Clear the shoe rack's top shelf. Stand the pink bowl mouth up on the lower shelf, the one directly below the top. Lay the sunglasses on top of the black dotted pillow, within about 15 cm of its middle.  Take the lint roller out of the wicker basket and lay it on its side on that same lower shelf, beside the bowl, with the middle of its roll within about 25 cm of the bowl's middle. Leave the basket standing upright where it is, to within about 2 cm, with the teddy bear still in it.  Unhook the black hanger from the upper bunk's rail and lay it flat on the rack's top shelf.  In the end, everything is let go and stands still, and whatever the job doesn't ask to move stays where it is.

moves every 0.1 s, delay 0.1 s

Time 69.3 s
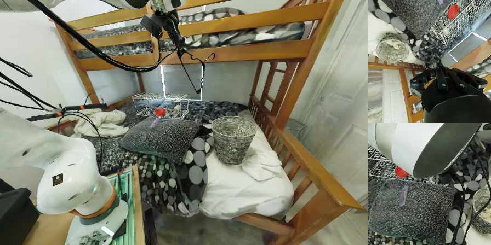C529 R496494419523574564454450574006e397490303

R476523531516491520494
R477523542514492519494
R478522549513492518494
R481518550511493516494
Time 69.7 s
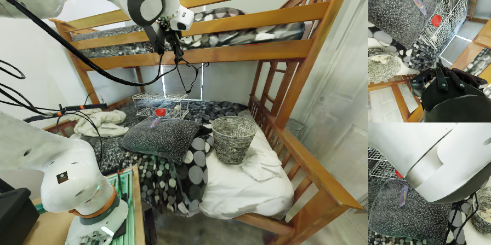C529 R491502425505566575464431563006e400490301

R483517552510493515494
R484516554509494514494
R484516556509494514494
R487510546507495510494
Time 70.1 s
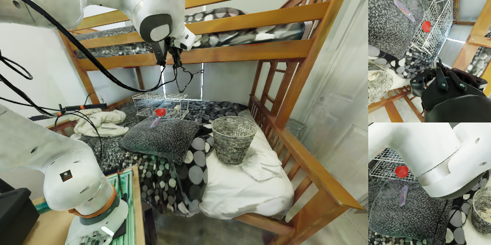C529 R487511438492559580476421556006e405489304

R487510547507495510494
R486510549508494512494
R484511554509494513494
R487508546508494510494
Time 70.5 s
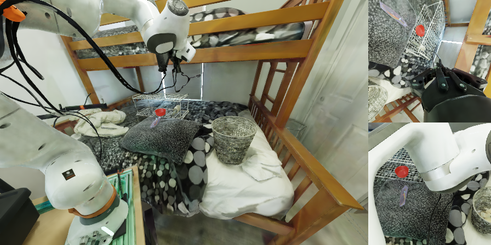C529 R485515446485554583485416552006e409489308

R488509548508495510494
R487508551509495511494
R485509557509495513494
R487506549508495510494
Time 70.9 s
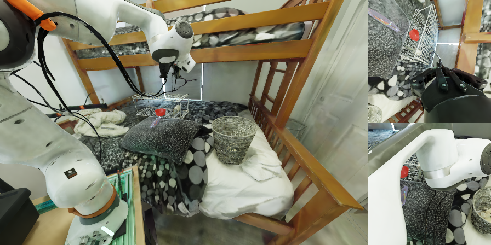C529 R482522457477545586496411546006e414489314

R487508551508495510494
R486508553509494511494
R484510558510494512494
R486507550508494509494
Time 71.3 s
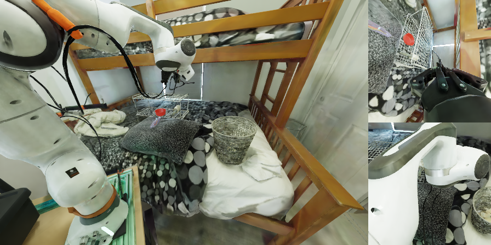C529 R481527465472538588506409541006e419490320

R483511549509494508494
R479513548511493507494
R474517550512492507494
R476513543510493505494
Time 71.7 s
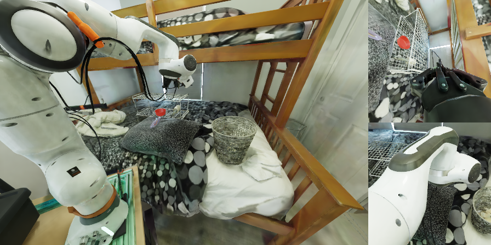C529 R478534474467529590513407535006e423492327

R475516540511492503494
R472518538513492501494
R469521537515491500494
R472517532512492500494
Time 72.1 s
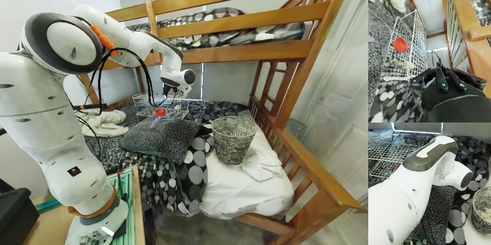C529 R474542481463521591514405527006e426494333

R469522527512492498494
R467523524513492496494
R463527522515492495494
R467520520513493496494
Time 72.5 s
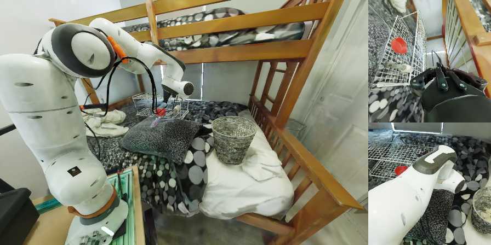C529 R467553485459513590509402518006e429496338

R468523519513493496494
R467524519514493495494
R468524519514493495494
R471524518512494496494
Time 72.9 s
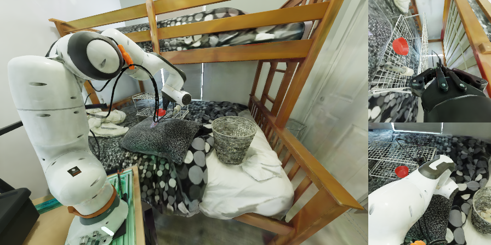C529 R462562487457508590504401511006e431498342

R475521518510494497494
R480511516509495499494
R483507516508496499494
R485505516507497500494
